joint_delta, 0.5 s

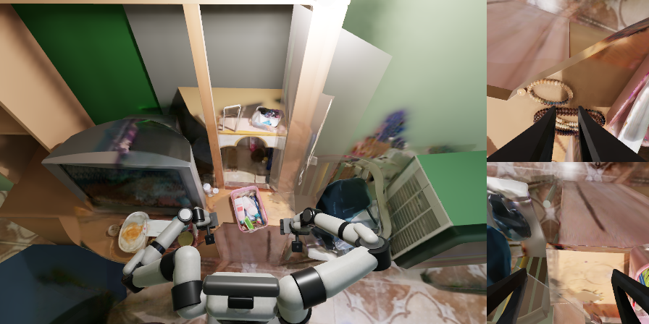R joints -80 60 -103 -105 -57 -29 -32, 331 -209 118, 14 3 -99, -3 100 2, 79. L joints -2 56 -19 -124 -60 -43 -78, 367 190 39, 12 3 -99, -27 96 -1, 21. Camera -108 -20 1325, 56 4 -83, 4 -100 -1

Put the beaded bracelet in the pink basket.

R493517487484494512492501 L500500500500499501501501
